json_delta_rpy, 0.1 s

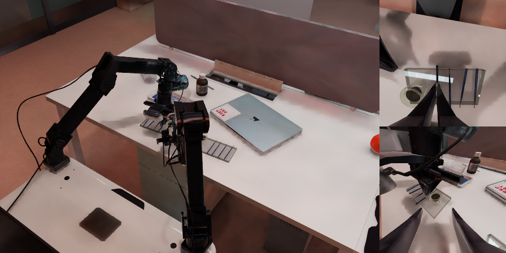R 358 29 48, 63 72 -28, 75 -66 0, 58. L 380 110 23, -23 -4 -97, -12 99 -1, 3. Camera -508 -617 940, 65 43 -63, 56 -83 0

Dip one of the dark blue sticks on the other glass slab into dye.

{"left": {"position": {"x": 0.4, "y": -0.1, "z": 9.2}, "rotation": {"roll": -0.1, "pitch": -0.2, "yaw": 0.0}, "grip": 0.00}}
